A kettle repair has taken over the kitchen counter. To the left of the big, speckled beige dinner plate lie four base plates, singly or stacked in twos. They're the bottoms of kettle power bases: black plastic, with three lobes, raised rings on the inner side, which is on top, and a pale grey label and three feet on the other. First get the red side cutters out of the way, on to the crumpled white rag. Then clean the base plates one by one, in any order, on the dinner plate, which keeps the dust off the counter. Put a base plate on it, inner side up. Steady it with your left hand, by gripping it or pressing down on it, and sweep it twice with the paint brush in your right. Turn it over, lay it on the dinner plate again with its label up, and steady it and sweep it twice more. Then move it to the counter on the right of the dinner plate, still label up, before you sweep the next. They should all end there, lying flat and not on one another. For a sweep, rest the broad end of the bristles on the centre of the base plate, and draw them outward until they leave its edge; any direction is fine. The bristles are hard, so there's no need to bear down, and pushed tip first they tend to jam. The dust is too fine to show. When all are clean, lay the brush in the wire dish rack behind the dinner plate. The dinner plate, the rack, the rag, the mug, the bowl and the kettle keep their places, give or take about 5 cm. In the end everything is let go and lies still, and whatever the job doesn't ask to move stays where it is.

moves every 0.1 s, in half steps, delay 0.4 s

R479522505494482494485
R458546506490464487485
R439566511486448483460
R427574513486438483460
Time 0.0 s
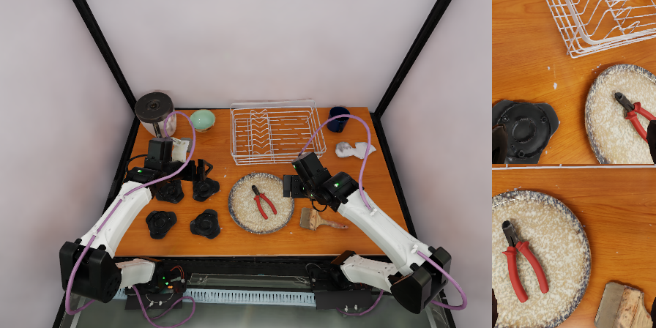C557 R540697354490583555599510502089 L458697373550567554587463466089

R421570513487432485472
R418564513488430486493
R418564513488428486500
R417560514490428487500
R434528517497446494500
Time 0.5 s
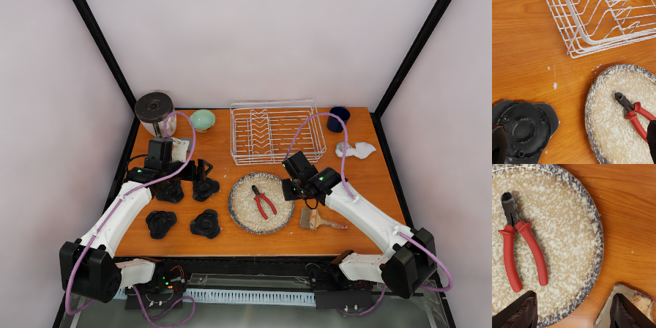C557 R533709356487590542597502525036 L458697373550567554587463466089

R449496518506464503500
R468476516510480507500
R476472513509488508500
R478472512507492507500
R480472512507494507500
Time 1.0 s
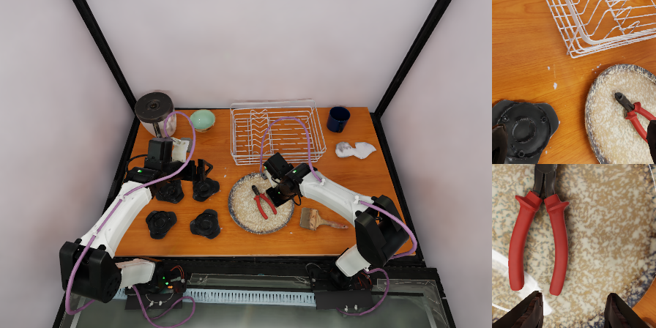C557 R523723356485596525583498556035 L458697373550567554587463466089

R482476510507496507500
R492488503504496504500
R497494500
R500496500
R500496500
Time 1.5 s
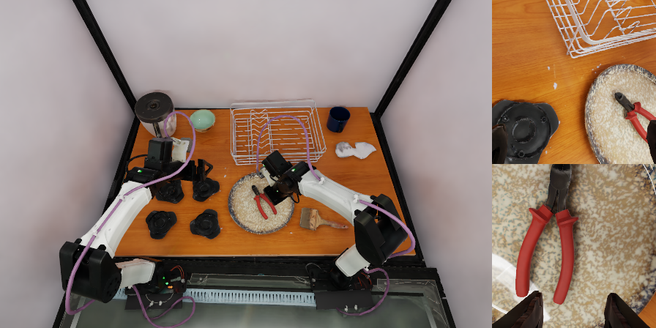C557 R521720358482594528581498559035 L458697373550567554587463466089

R500496500
hold
hold
hold
hold
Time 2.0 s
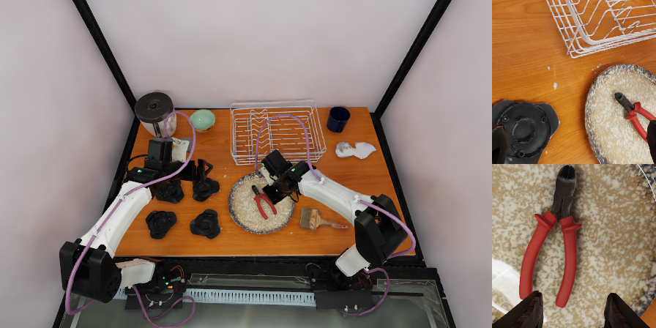C557 R520720358481594528580499560035 L458697373550567554587463466089

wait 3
R489544509499498499500
R476584516499494499500
R476602516499494499500
R483608509496494496500
R492578506497494497500
R492550509
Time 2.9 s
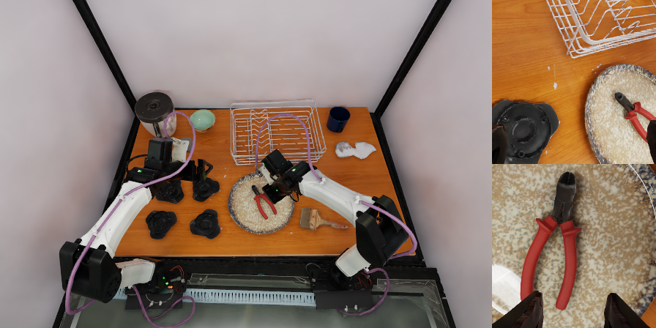C557 R518721360479593530580499560035 L458697373550567554587463466089

R494534506
R500532500
R504530493496498496500
R507530490494498494500
R508530489493498493500
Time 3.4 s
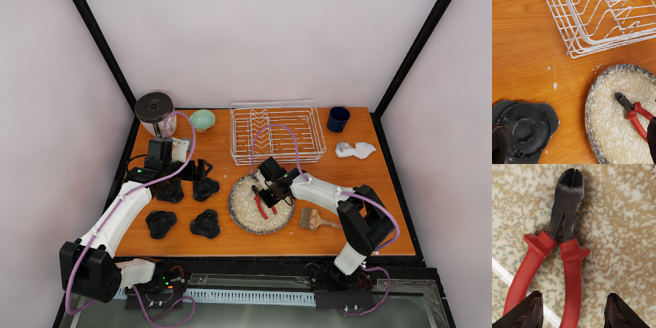C557 R516733362478593530578499562035 L458697373550567554587463466089

R510530490493498493500
R510526490494498494500
R507518493496500496500
R503506497
hold
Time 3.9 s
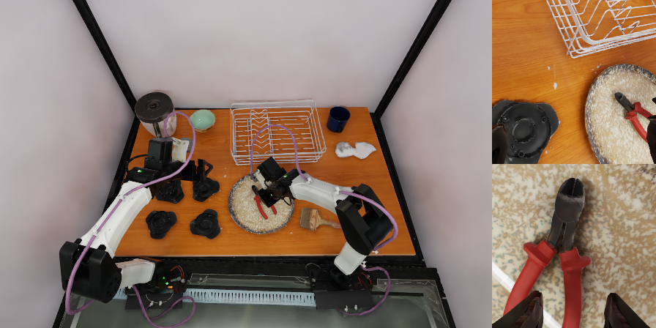C557 R516734362478593529578499563035 L458697373550567554587463466089

hold
R499498501
hold
R499498501
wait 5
R499506501
R499514501
R499520499500502500500
R501522496
R504524493
R506524494
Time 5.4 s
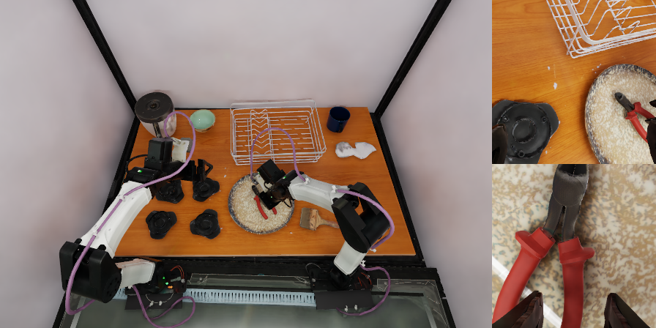C557 R516737361479594528578498563035 L458697373550567554587463466089

R506526494
R506526494
R506520494
R504514496
R504510496
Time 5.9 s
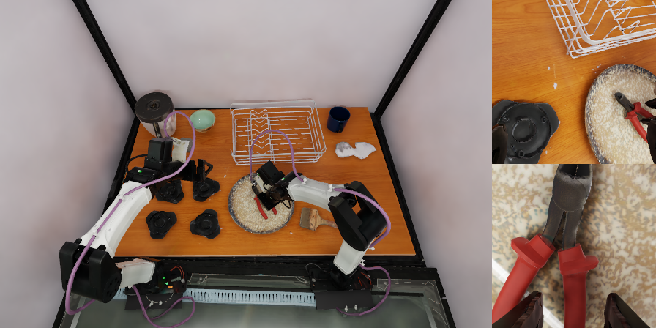C557 R516740361479594528577498563035 L458697373550567554587463466089

R506510494
R506510494499504499494
R507510493499504499494
R507508493499504499488
R506506494499502499488
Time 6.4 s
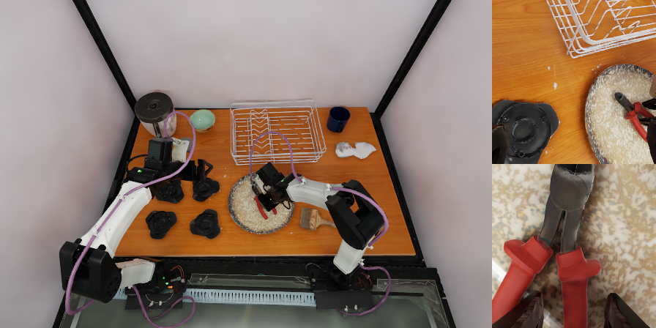C557 R516741362479594528577498563035 L458697373550567554587463466089

R507506496497502497488
R510506496499502496489
R510506496499500496491
R510506496499500496492
R510506496499500496495
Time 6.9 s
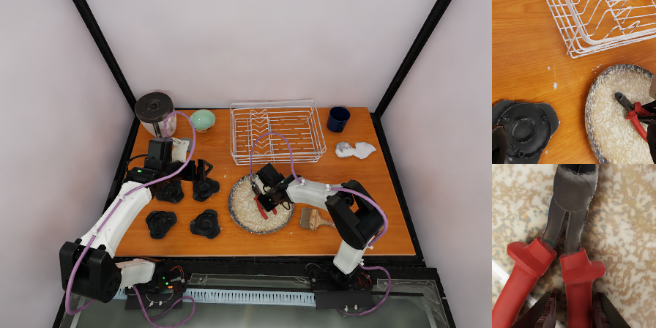C557 R515741361478593529578499562017 L458697373550567554587463466089

R510506496499500496495
R510506496499500496504
R510506496
R510506496
R510506496
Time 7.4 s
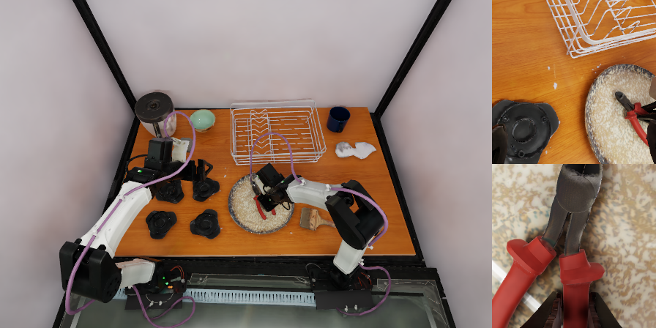C557 R515741361478593529578499562014 L458697373550567554587463466089

R510506496
R510506496
R510506496
R510506496
R510506496
R510506496
R510506496
R510506496
R510506496
R510466496499500496490
R510426496
R524386507499510496490
R533350523501520501490
R541324550510534507490
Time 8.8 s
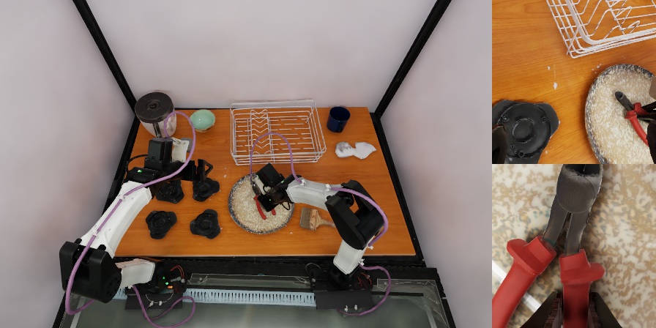C557 R515741361478593529578499562014 L458697373550567554587463466089

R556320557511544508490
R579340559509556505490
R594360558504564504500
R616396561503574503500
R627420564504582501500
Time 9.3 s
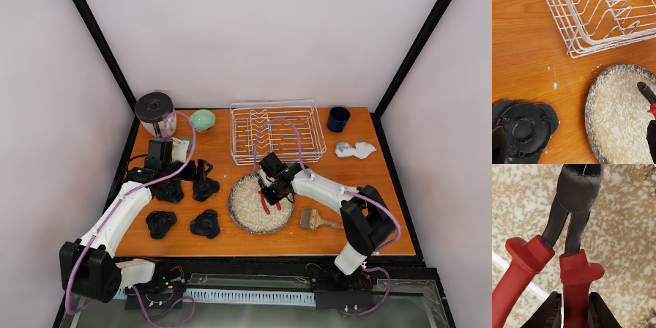C557 R522723363485595528585498553000 L458697373550567554587463466089

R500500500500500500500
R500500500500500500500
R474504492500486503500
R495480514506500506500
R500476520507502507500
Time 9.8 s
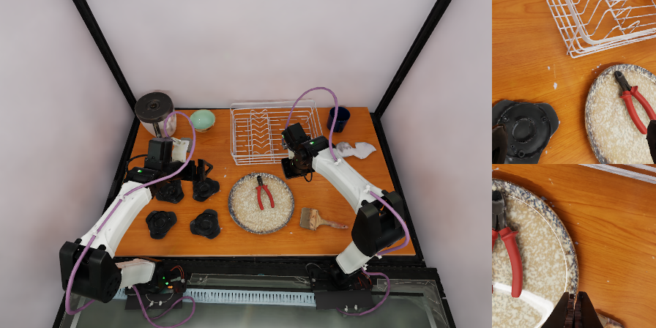C557 R543707374499595533599497513000 L458697373550567554587463466089

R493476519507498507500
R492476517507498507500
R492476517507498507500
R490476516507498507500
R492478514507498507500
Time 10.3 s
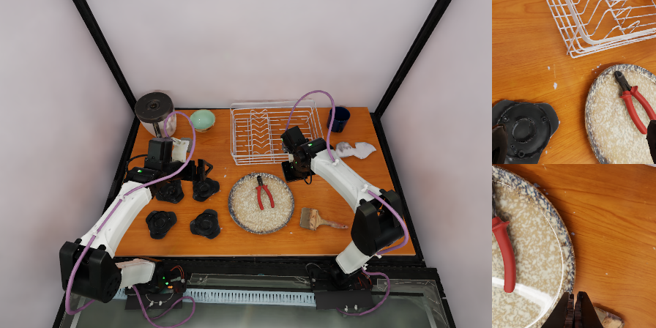C557 R539711371499596529598496519000 L458697373550567554587463466089

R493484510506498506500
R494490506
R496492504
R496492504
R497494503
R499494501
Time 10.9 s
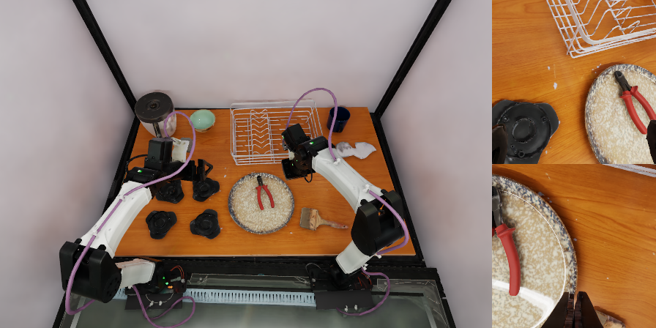C557 R539709372496595531598498520000 L458697373550567554587463466089

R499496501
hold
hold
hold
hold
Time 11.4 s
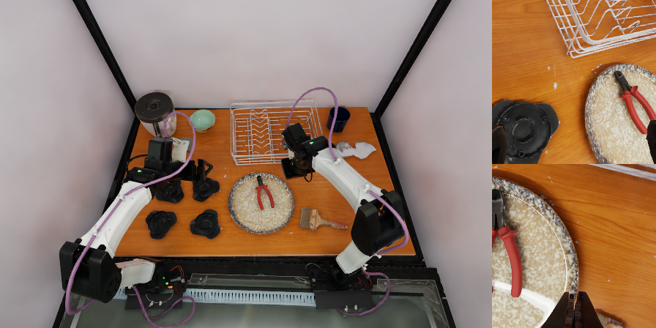C557 R538709373495595531598498520000 L458697373550567554587463466089

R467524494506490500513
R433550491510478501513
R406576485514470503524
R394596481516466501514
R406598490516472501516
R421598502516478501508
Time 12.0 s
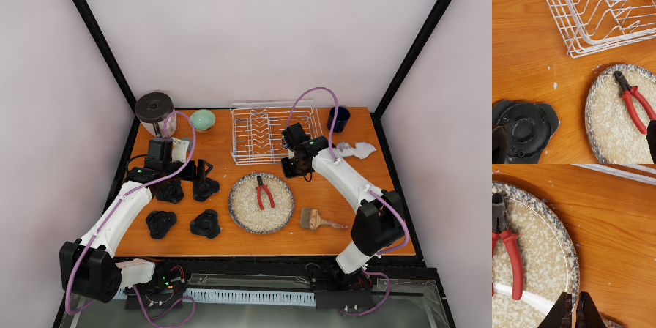C557 R535709374493594534597499522012 L458697373550567554587463466089

R452594509511486497505
R478590509507494496500
R496572507503498494500
R501560504503500494500
R504548501501500493500
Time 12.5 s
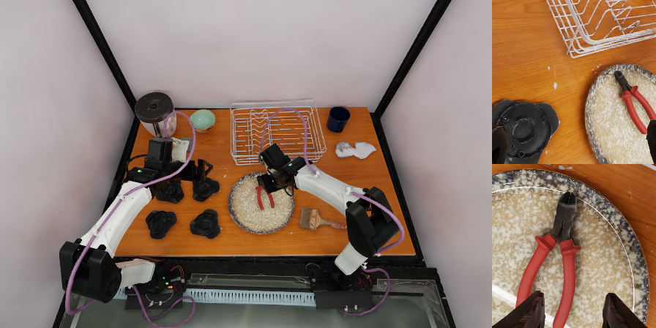C557 R517724370482590539591500541033 L458697373550567554587463466089

R507542496498500490500
R511540491496500490500
R513540490496500490500
R511540488496500490500
R512540487494500489500
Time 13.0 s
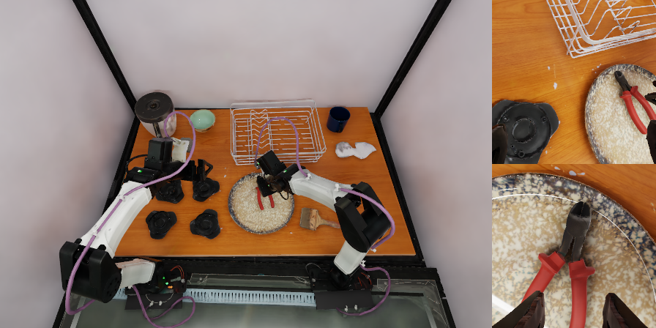C557 R515729372480588542591500542033 L458697373550567554587463466089

R512536487494500489500
R508522491496500493500
R504508496
hold
hold
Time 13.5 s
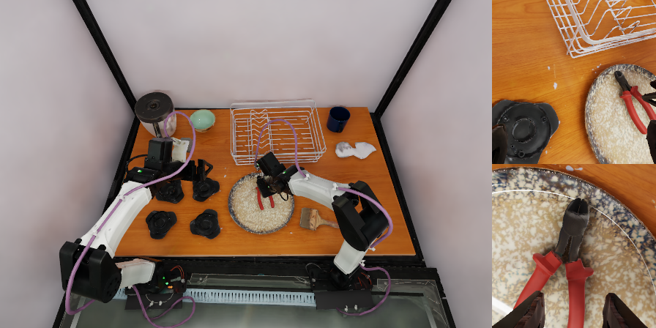C557 R516733371483590541591498542033 L458697373550567554587463466089

hold
R503514494499502499500
R504524490499506496500
R505528489497506494500
R504528493497506497500
R503522500500508500500
R501520501501508501500
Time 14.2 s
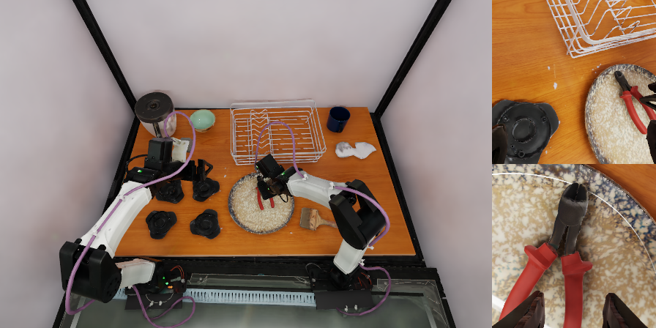C557 R517735370485590540591496542033 L458697373550567554587463466089

R500514503501508501500
R499514504500508503500
R499514504500506503500
R499518504500506503500
R500516503500506503500
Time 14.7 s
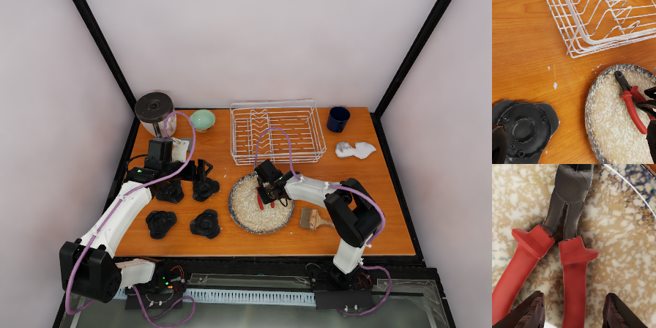C557 R518740368489591539591493541033 L458697373550567554587463466089

R500510503500506503500
R503510500499506501500
R504510499497506500500
R504510499497506500500
R504510496497506500494
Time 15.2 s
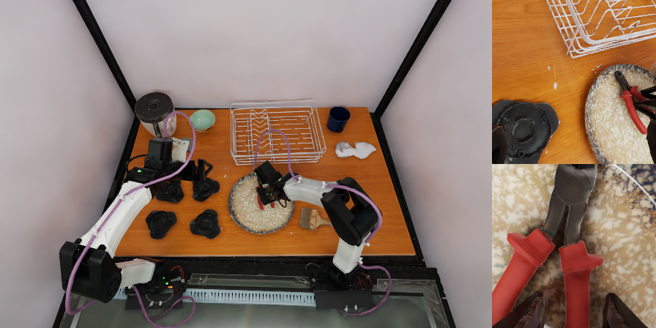C557 R517741369488591541591494541033 L458697373550567554587463466089

R504510496497504500494
R506510494496504499488
R507508496496502499488
R507508493497500497488
R507508493496500496490
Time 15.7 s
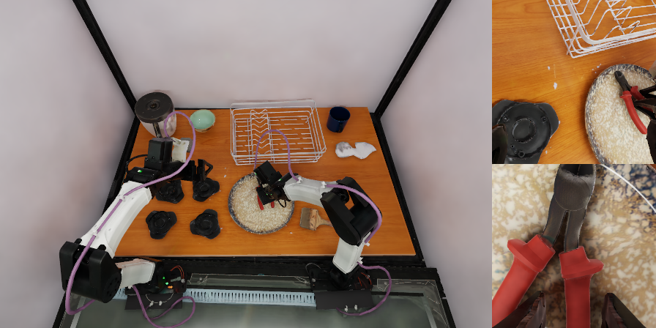C557 R517741370487590541592495539028 L458697373550567554587463466089

R510508493496500496491
R510508493496500496492
R507508493496500496495
R507508493496500496495
R507506493497500497504
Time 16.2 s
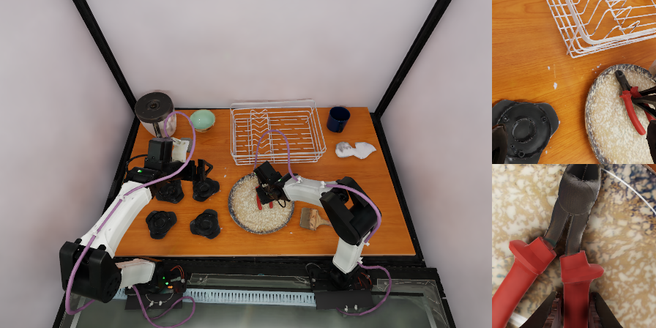C557 R516741370487590542592495539014 L458697373550567554587463466089

R506506494
R506506494
R507506496
R506506494
R506506494
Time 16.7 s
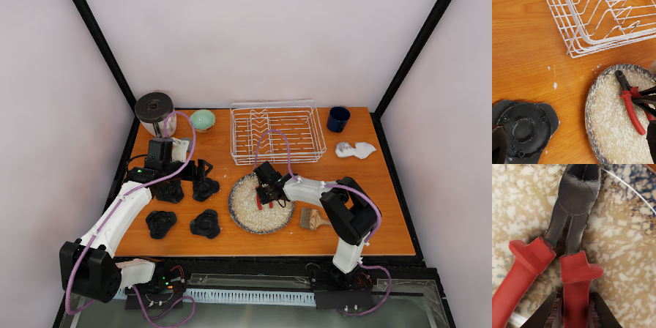C557 R516741370487590542592495539014 L458697373550567554587463466089

R506506494
R506506494
R506506494
R506506494
R506506494
R506506494
R506506494
R506488494497500497490
R506470494
R506452494
R504436496
R501438499
R493440504503498506490
R488444513509498508490
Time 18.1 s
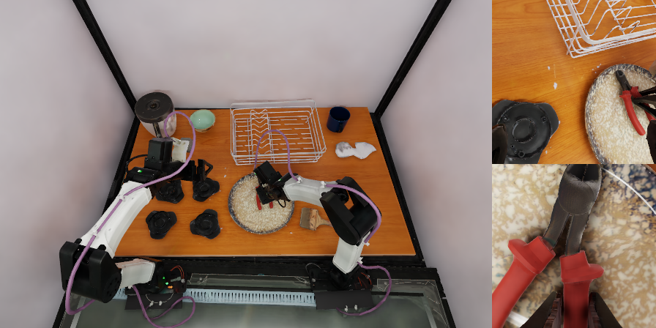C557 R517741369489591540592494538014 L458697373550567554587463466089

R482444519512498511490
R479444522513498512490
R479444522513498512490
R478448523513498512490
R472452529516498515490
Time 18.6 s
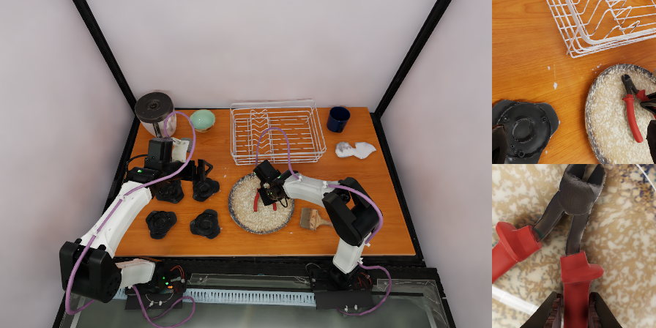C557 R520740366494593535592492539014 L458697373550567554587463466089

R475464526514498514490
R481480517510498510490
R486494512504498507490
R489500509
R493500507
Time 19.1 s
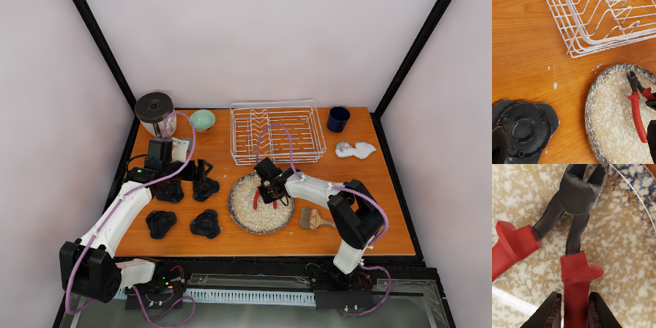C557 R519734367491592538592493538014 L458697373550567554587463466089

R494502503
R497504500
R501506499
R501506499
R501506499
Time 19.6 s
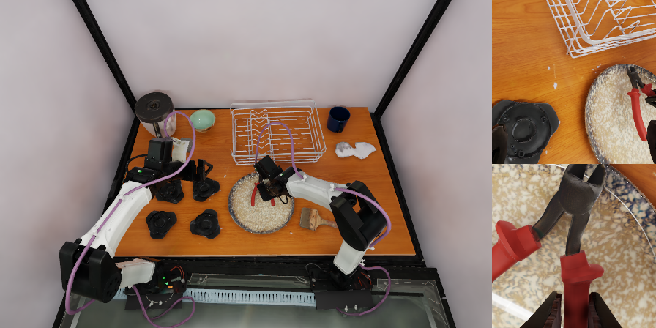C557 R517733369488591540592495539014 L458697373550567554587463466089

R501506499
R501506499
R501506499
R501504499
R501506499
R523488494502510513490
R544470489506518525490
R566454483509528537490
R577440480511534544490
R575442486512540542490
R575458486511542535490
